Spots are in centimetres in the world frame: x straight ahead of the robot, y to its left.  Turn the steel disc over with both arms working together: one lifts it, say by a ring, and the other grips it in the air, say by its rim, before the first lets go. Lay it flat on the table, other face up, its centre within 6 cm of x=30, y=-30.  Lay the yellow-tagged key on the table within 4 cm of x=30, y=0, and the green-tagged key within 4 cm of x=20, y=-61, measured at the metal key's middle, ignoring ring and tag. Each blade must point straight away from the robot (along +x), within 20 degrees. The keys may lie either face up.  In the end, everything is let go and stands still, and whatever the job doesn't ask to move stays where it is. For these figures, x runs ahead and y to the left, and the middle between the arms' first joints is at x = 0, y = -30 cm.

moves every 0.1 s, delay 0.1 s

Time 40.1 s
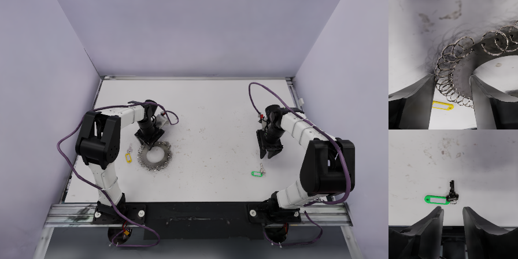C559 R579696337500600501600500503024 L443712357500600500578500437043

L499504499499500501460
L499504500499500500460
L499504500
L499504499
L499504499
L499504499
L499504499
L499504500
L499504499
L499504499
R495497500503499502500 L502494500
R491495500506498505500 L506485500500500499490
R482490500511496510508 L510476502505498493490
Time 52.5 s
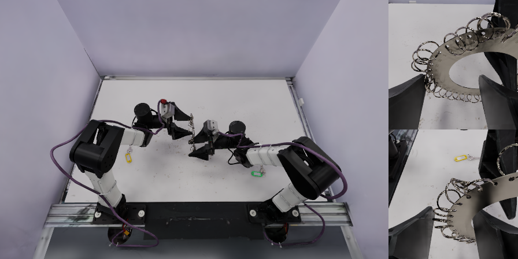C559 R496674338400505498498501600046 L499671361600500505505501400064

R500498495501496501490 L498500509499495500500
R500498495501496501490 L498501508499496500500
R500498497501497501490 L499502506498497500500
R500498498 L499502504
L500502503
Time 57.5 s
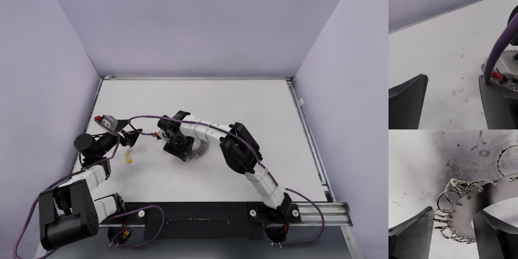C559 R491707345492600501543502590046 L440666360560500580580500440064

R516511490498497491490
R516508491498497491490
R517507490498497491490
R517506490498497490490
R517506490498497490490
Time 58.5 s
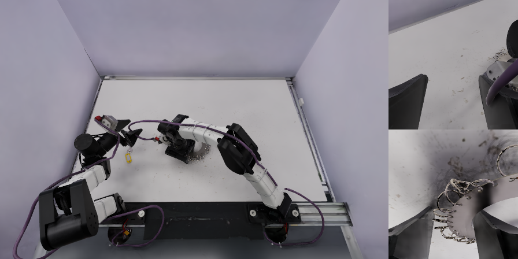C559 R494710343498600501540500592046 L440666360560500580580500440064

R504500498
hold
hold
R498500501
R497500501
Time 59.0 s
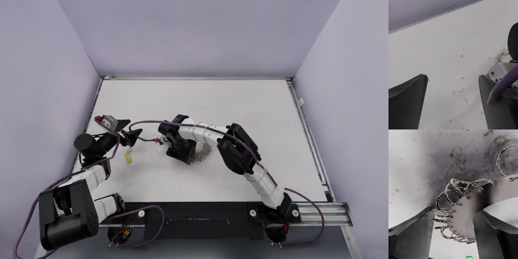C559 R495710342501600500540500592046 L440666360560500580580500440064

R497500501
R497500501
R497500501
R497500501
R497500501
R497500501
R497500501
R498500501
R498500502
R498500502
R498499501501500501522
R498500501501500501522
R498500501501500501521
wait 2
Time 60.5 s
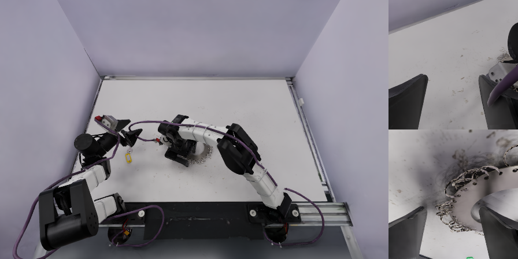C559 R495710341500600499540501592066 L440666360560500580580500440064

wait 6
R501493501
R501487501
R500474500
R499461501
R499449501
R502443499
R506455496
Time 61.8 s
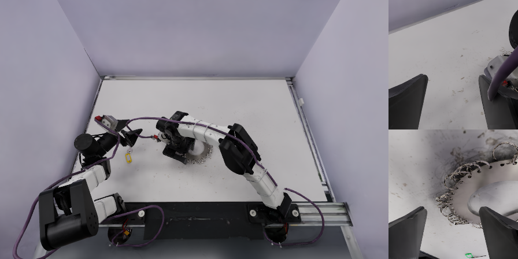C559 R492702343497600501540500592066 L440666360560500580580500440064

R510467494498500497500
R510477493498500497500
R508480495
R505481496
R504481498
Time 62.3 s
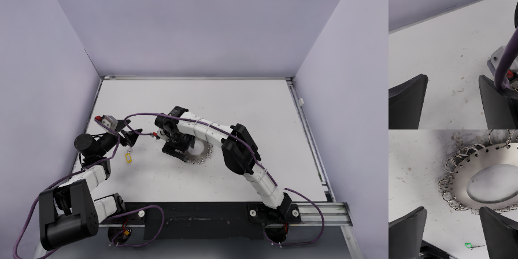C559 R493698342500600500540500592066 L440666360560500580580500440064

R503483498
R503486498
R502490499
R501495500
hold
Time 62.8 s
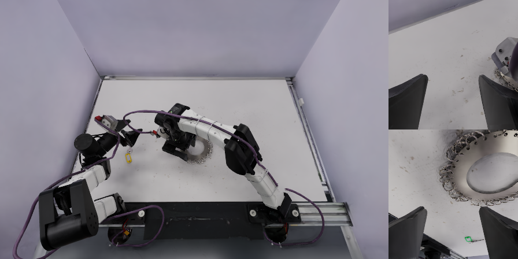C559 R494694342500600500540500592066 L440666360560500580580500440064

R499503500
R499503500
R499503501
R499503501
R499503501
R499503501
R499503500
R499503500
R499503500
R499503501
R499503501
R500503500
R500502500
R500502500
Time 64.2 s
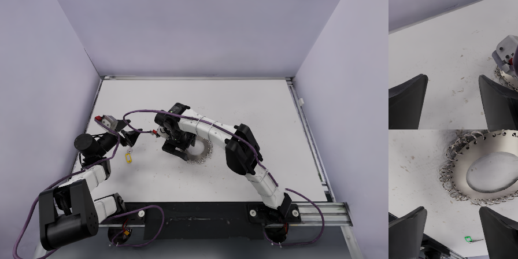C559 R494693342499600500540500592066 L440666360560500580580500440064

R501502499
R501502499
R501502499
R501502499
R501502499
R501502499
R501502500
R501502500
R501502499
R501502499
R501502499
hold
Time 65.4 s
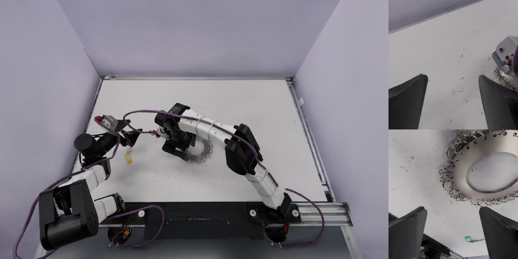C559 R494694342499600500540500592066 L440666360560500580580500440064

done
